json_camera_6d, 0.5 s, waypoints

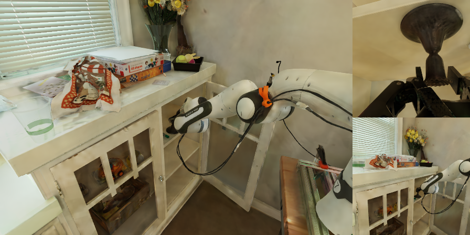R -21 15 1231, -46 26 85, -80 31 -52, 41. Camera 720, 0 -86 -51
{"arm": {"position": [-0.021, 0.015, 1.231], "rotation": [0.399, 0.915, -0.063, -0.795, 0.311, -0.521], "gripper": 0.041}}

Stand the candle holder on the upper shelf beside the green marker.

{"arm": {"position": [-0.021, 0.015, 1.231], "rotation": [0.397, 0.916, -0.065, -0.797, 0.308, -0.520], "gripper": 0.072}}
